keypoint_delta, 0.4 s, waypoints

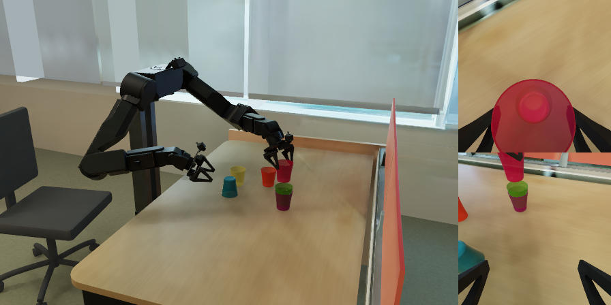R -75 663 1554, 88 47 -5, -5 0 -100, 99. L 231 640 1601, 34 81 -48, -81 0 -59, 75. Camera 843, 0 34 94, 100 0 0

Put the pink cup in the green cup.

R500500500500500505500500496 L505503499506502506496500499
